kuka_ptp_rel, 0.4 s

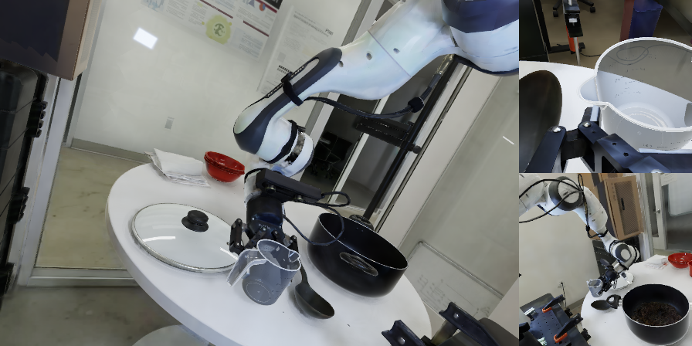R joints 2 65 1 -86 19 92 9, 405 108 54, -82 31 -47, 33 94 5, 75. Camera 126 463 338, 73 -64 -24, -53 -76 38

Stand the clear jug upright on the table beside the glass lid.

PTP_REL {A1 0.00, A2 1.72, A3 0.14, A4 1.67, A5 -0.21, A6 -0.01, A7 -0.11}
GRIP(34.8)
